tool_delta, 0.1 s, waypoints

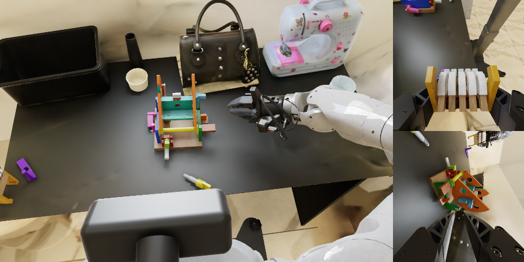R 107 712 507, -85 43 31, -39 -90 20, 20. L -540 750 289, 50 87 1, 2 0 -100, 68. Camera 856, 0 86 51, 100 0 0

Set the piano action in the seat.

R500500500500501500499 L502498498501500500460
